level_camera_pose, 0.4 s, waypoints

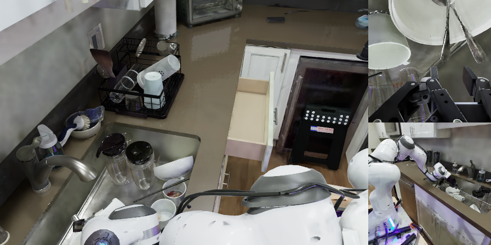R -267 820 514, -30 72 63, -95 -20 -22, 39. Camera 764, 0 64 77, 100 0 0
R433705379470572563405480478039

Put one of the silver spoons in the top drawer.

R426721392468573561405480474038
